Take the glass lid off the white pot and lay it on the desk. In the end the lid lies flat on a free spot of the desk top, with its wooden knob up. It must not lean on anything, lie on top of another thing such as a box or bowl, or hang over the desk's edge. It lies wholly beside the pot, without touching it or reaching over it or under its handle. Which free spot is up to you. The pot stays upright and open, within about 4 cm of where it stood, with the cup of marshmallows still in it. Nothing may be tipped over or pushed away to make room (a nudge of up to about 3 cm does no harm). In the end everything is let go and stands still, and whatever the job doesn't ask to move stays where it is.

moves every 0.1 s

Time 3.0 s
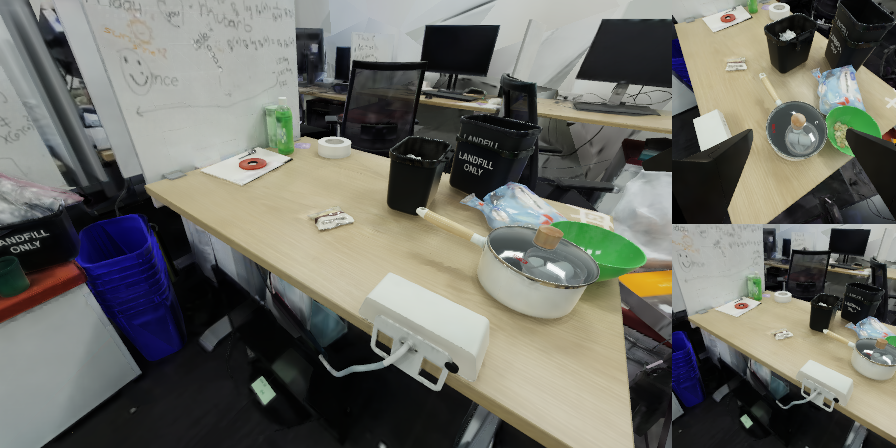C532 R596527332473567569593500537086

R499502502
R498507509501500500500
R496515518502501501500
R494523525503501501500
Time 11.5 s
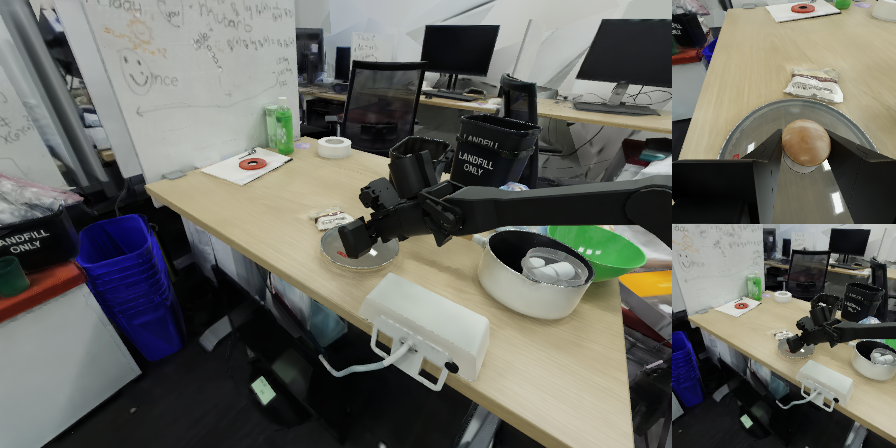C532 R512586381445556561574500567031

R499510500
R499510499
R500509499
R500506500
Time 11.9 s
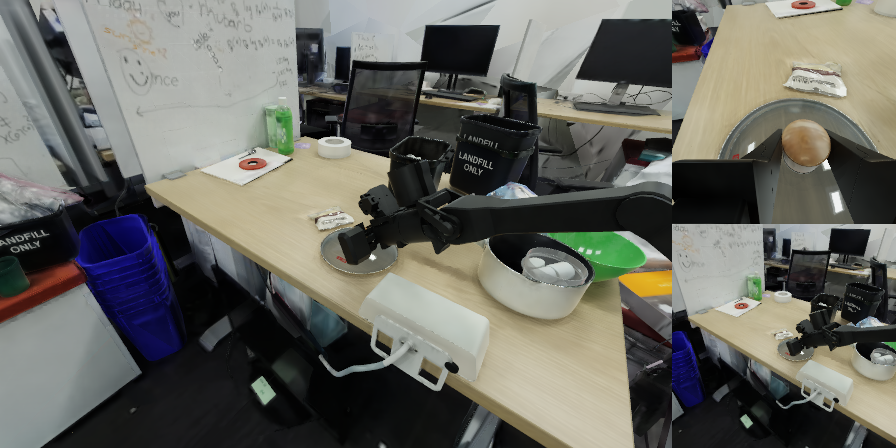C532 R512589381444556561574500567031

R500503500500499500516
R499502499500499500516
R500503499499500500516
R501502500
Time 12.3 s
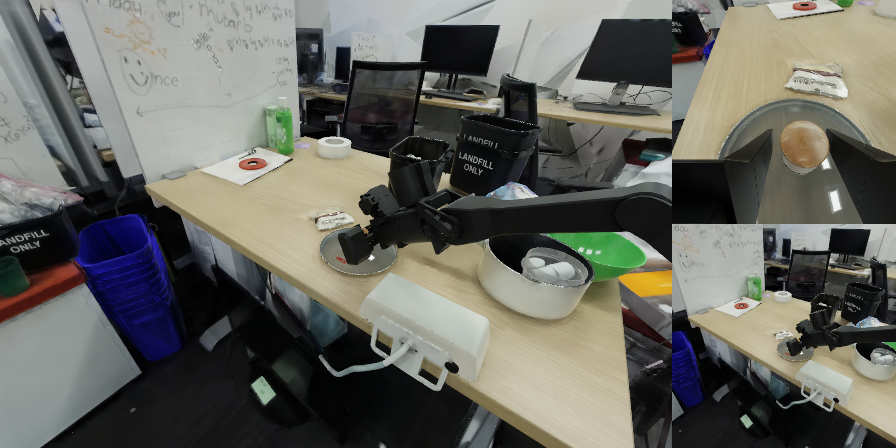C532 R512589381444556561574501567047

R501503500
R500502500
R500502499
hold
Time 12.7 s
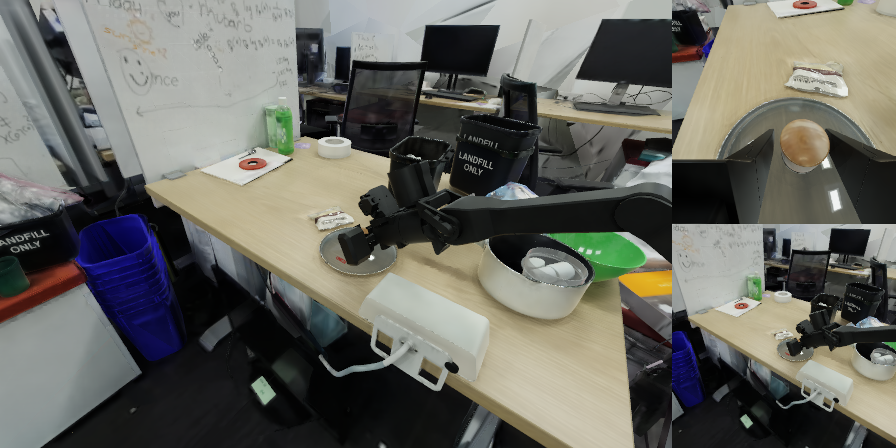C532 R512589380444556561574501567046

R504492496500500499509
R507478492500500500509
R513468485501500500511
R517462480500500500505
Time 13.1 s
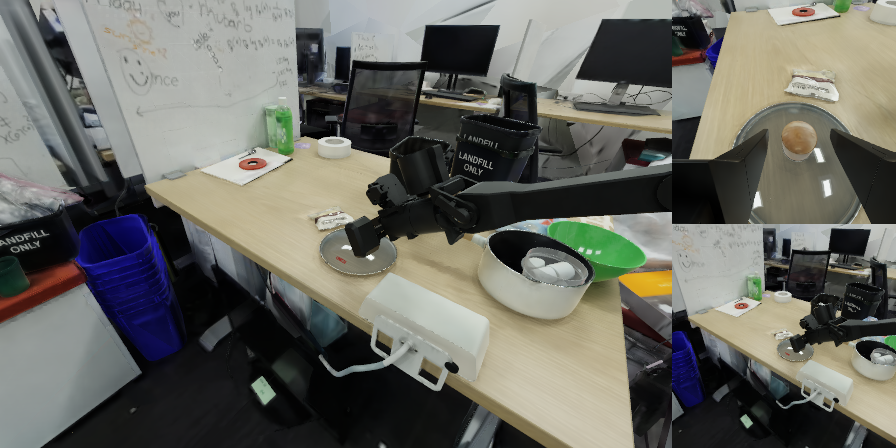C532 R516580376444556561574501567059

R520462477500500500510
R520461477500500500506
R517470480500500500507
R514476484
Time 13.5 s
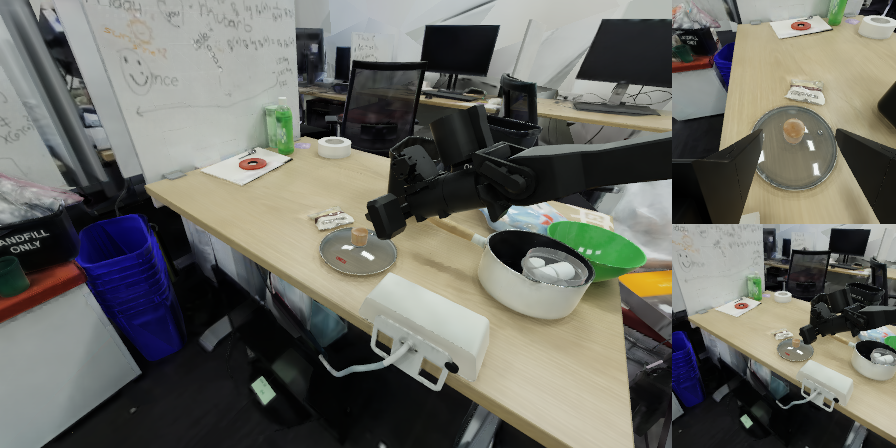C532 R523565369444556561574501567068

R508487491
R503496497
hold
hold
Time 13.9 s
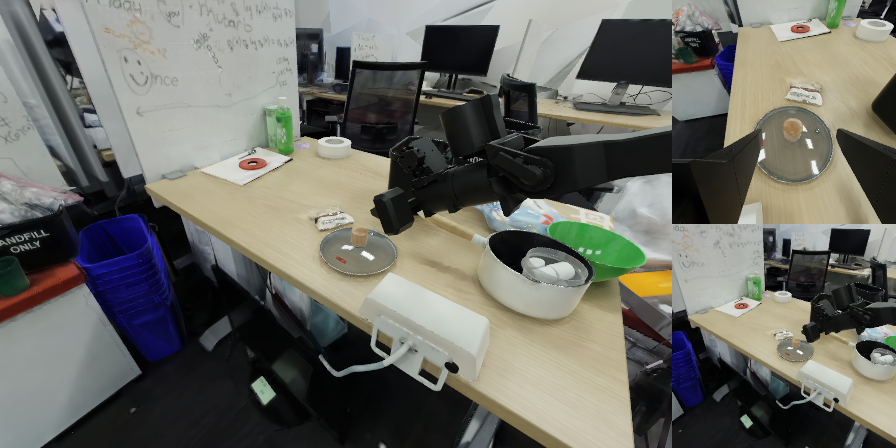C532 R524563367444556561574501567069

hold
hold
hold
hold
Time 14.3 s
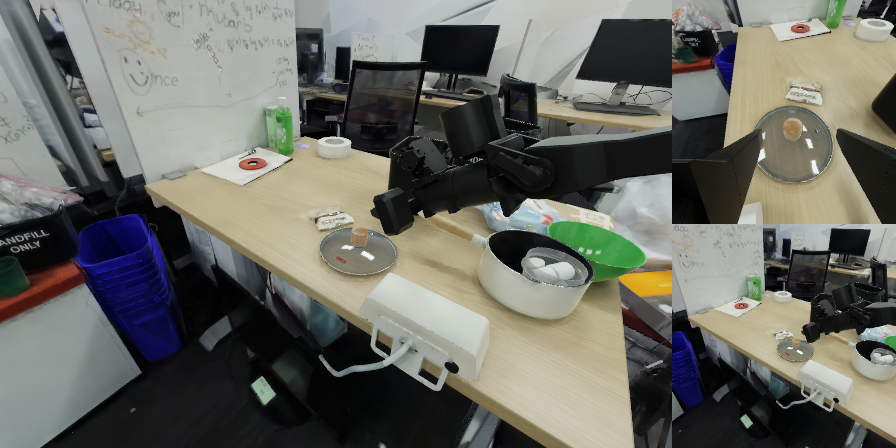C532 R524563367444556561574501567069

hold
hold
hold
hold
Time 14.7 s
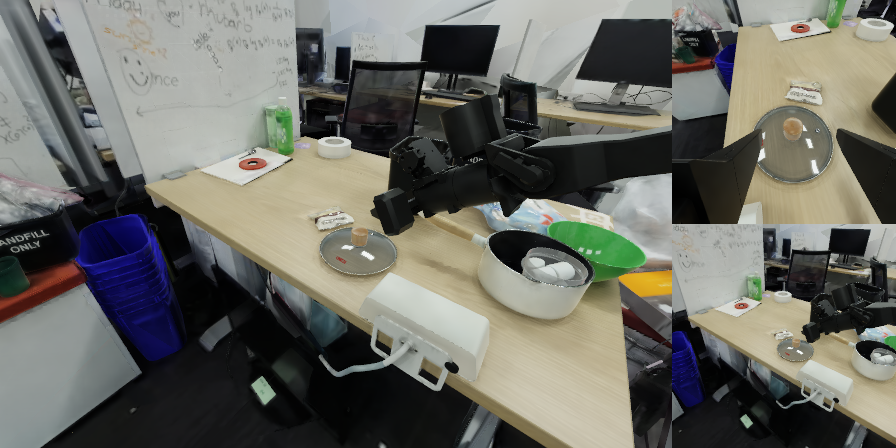C532 R524563367444556561574501567069

hold
hold
hold
hold
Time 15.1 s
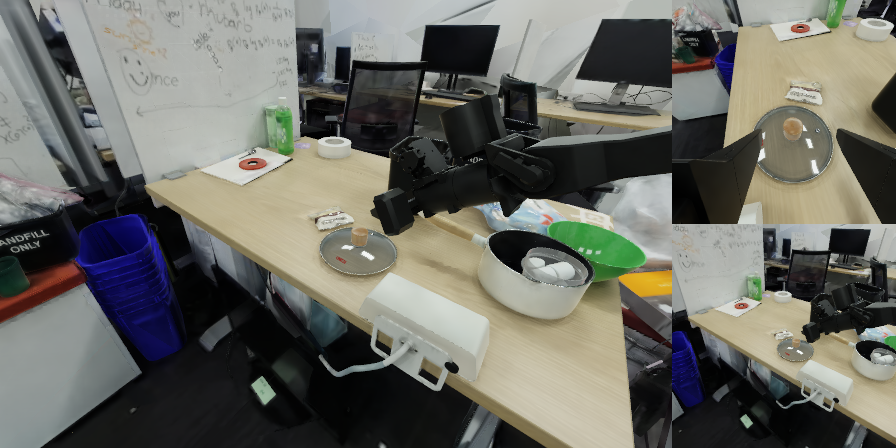C532 R524563367444556561574501567069

done
